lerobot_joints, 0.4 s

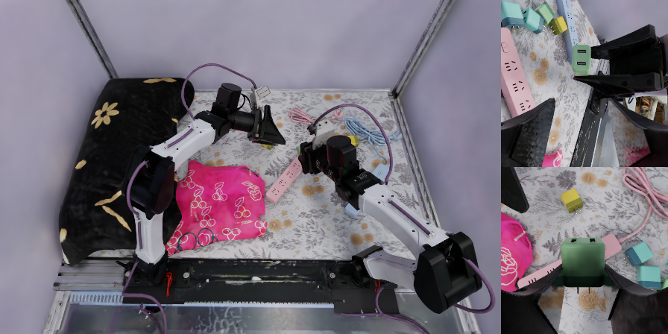R joints 25 66 41 -2 0 1, 326 -148 171, 81 39 -44, 43 -90 -1, 41. L joints -28 113 90 -8 58 -34, 353 -60 211, 0 -95 -30, -49 -26 83, 62. Camera -181 3 952, 51 2 -86, 1 -100 -2
{"right_j1.pos": 25.2, "right_j2.pos": 65.7, "right_j3.pos": 41.0, "right_j4.pos": -1.9, "right_j5.pos": -0.1, "right_j6.pos": 0.5, "right_grip.pos": 47, "left_j1.pos": -28.1, "left_j2.pos": 113.5, "left_j3.pos": 89.9, "left_j4.pos": -7.9, "left_j5.pos": 57.7, "left_j6.pos": -34.1, "left_grip.pos": 72}

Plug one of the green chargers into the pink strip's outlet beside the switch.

{"right_j1.pos": 25.2, "right_j2.pos": 65.7, "right_j3.pos": 41.1, "right_j4.pos": -1.9, "right_j5.pos": -0.1, "right_j6.pos": 0.5, "right_grip.pos": 0, "left_j1.pos": -30.6, "left_j2.pos": 115.8, "left_j3.pos": 91.6, "left_j4.pos": -6.1, "left_j5.pos": 55.8, "left_j6.pos": -35.1, "left_grip.pos": 72}
